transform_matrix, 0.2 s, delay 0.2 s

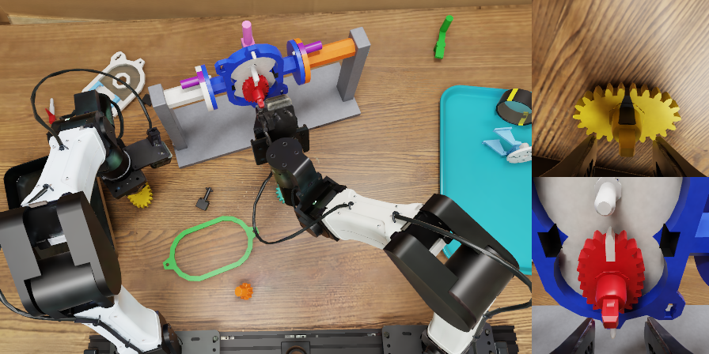R 421 50 159, 93 27 -24, 28 -96 0, 32. L 323 329 58, 2 1 -100, -85 -53 -2, 35. Camera 30 42 908, 33 2 -94, -2 -100 -2
right matrix: 0.230 0.278 0.933 0.421 0.071 -0.961 0.269 0.050 0.970 0.005 -0.241 0.159; gripper: 0.032
left matrix: 0.525 -0.851 0.021 0.323 -0.851 -0.525 0.009 0.329 0.003 -0.022 -1.000 0.058; gripper: 0.035

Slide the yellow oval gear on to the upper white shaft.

right matrix: 0.326 0.335 0.884 0.373 0.238 -0.934 0.266 0.032 0.915 0.124 -0.384 0.185
left matrix: 0.525 -0.851 -0.002 0.320 -0.851 -0.525 0.002 0.330 -0.003 0.001 -1.000 0.048
